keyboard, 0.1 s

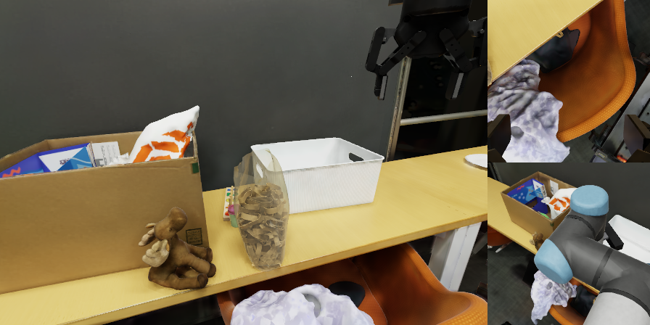R 264 39 384, 4 100 9, 94 0 -34, 85. Camera 420, -1 34 94, 100 4 0

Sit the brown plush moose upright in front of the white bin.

> a28 f7 w12 i1 e3 j1
